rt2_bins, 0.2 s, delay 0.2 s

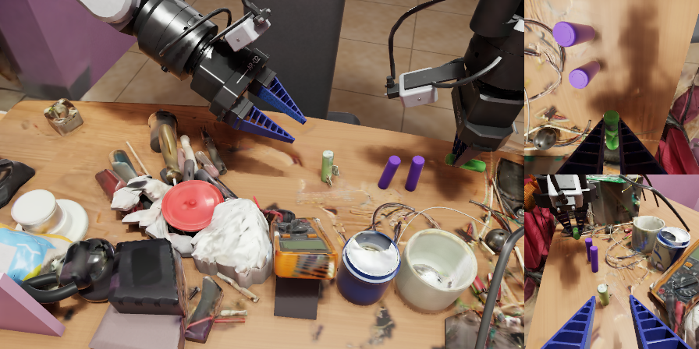R 264 0 104, 31 87 -39, 94 -34 0, 39. L 254 235 55, -1 -4 -100, -100 8 1, 16. Camera 674 4 501, -63 -8 -78, -11 99 -1

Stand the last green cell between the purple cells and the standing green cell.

0 128 128 128 128 128 128 156 129 125 133 115 128 141 255
